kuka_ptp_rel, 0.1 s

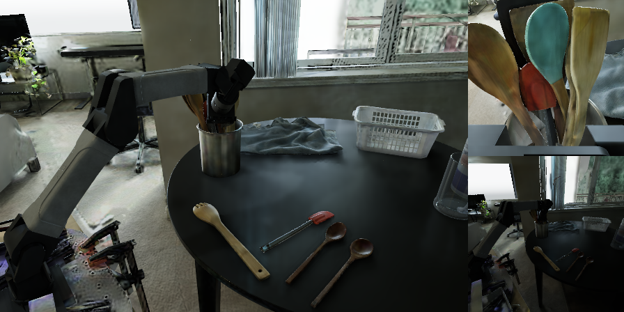R joints 2 138 135 -47 -48 -34, 562 133 168, 40 76 -52, 84 -52 -12, 26. Camera 25 -575 518, 58 68 -46, 76 -65 -2

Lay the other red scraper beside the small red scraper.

PTP_REL {A1 -0.01, A2 0.11, A3 0.24, A4 -0.12, A5 0.01, A6 0.02}
GRIP(25.9)
